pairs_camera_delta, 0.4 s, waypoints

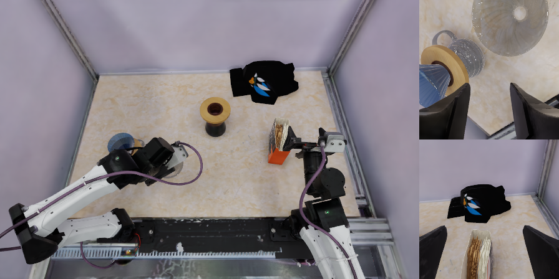R 292 -29 771, 4 -95 31, 100 4 1, 91. L -197 92 857, 9 -5 99, 50 86 -1, 46. Camera 955, -4 -49 -87

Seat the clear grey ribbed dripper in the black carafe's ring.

R: position x=+0 y=+0 z=+0 rotation rx=+0.1 ry=+0.0 rz=+0.0 | L: position x=+54 y=+41 z=+23 rotation rx=+3.6 ry=-1.4 rz=+5.1
